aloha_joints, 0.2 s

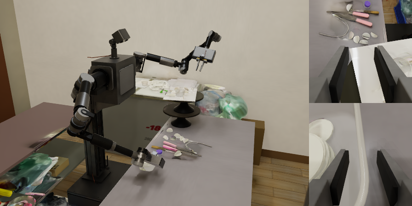R joints -33 30 0 -86 129 51 -85, 422 -338 34, -4 71 -70, 99 -8 -13, 25. L joints -166 -72 119 -66 94 -118 -135, 539 264 488, -16 -57 -80, -99 7 14, 22. Camera 910 -1675 941, -32 88 -34, 94 34 0
[-2.890, -1.263, 2.072, -1.155, 1.643, -2.054, -2.358, 0.27, -0.570, 0.522, -0.008, -1.499, 2.256, 0.889, -1.485, 0.30]

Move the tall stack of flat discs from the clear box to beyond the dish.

[-2.890, -1.263, 2.072, -1.155, 1.643, -2.054, -2.358, 0.27, -0.551, 0.507, -0.006, -1.518, 2.253, 0.900, -1.466, 0.30]
